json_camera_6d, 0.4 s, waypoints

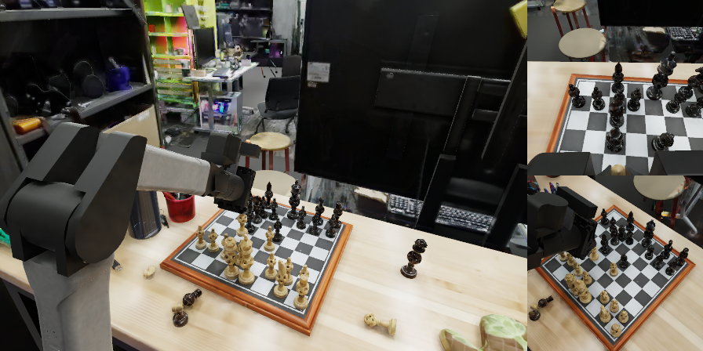R -54 83 760, 28 16 95, 93 20 -31, 13. Camera 566, 3 -87 -49
{"arm": {"position": [-0.054, 0.083, 0.760], "rotation": [0.242, -0.966, 0.087, 0.928, 0.204, -0.311], "gripper": 0.013}}

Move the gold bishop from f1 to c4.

{"arm": {"position": [-0.055, 0.096, 0.783], "rotation": [0.253, -0.966, 0.047, 0.917, 0.224, -0.330], "gripper": 0.006}}
